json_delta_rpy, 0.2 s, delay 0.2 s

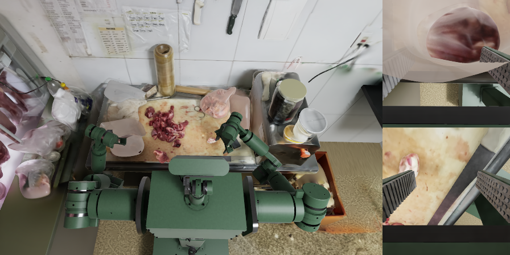R 420 -160 106, 6 7 -100, -87 -48 -9, 80. L 400 438 155, 31 0 -95, 0 -100 0, 85. Camera -181 28 1309, 52 -1 -86, 1 -100 2

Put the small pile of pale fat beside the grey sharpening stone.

{"right": {"position": {"x": 26.8, "y": 14.7, "z": -4.1}, "rotation": {"roll": -0.9, "pitch": 0.9, "yaw": -6.8}, "grip": 0.88}}
